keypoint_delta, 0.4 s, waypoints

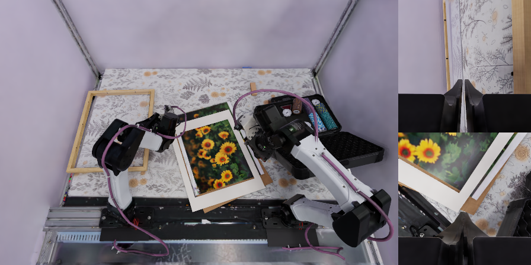R 187 788 365, -32 91 27, 65 0 76, 0. L -285 889 566, -65 28 71, 37 93 -4, 4. Camera 954, -2 86 50, 100 2 0

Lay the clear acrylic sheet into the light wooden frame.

R500500500500500500500500500 L499495499499497500502505500
